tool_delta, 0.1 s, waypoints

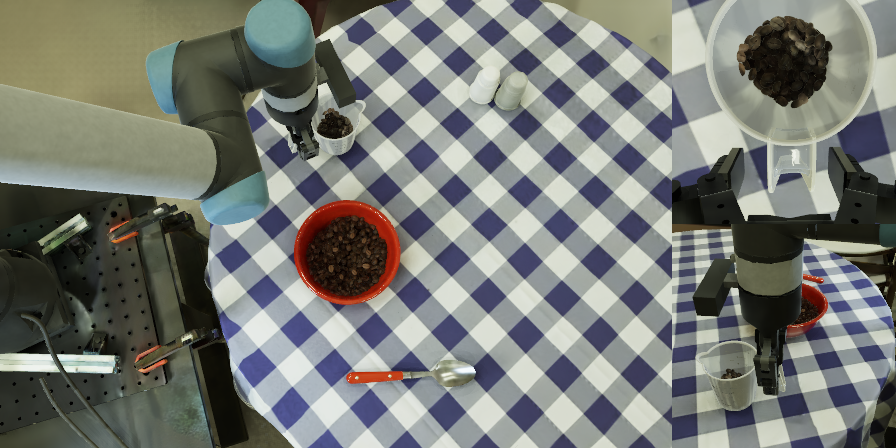R -66 864 374, 0 100 0, 40 0 -92, 55. Camera 935, 0 97 25, 100 0 0

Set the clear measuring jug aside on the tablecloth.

R501502502500500500460
